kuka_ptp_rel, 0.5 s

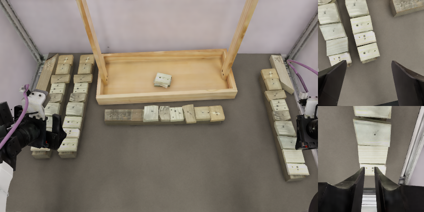R joints -29 91 71 -55 -7 -28, 278 -450 121, 27 0 -96, 1 -100 1, 17. L joints 18 62 55 -40 23 23, 289 343 196, 70 -18 -69, -24 -97 1, 80. Camera -20 6 875, 51 1 -86, 1 -100 -1

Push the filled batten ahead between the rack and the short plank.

R: PTP_REL {A1 -11.25, A2 -14.83, A3 -14.49, A4 2.72, A5 -8.15, A6 -10.76}
R: GRIP(15.9)
L: GRIP(80.1)
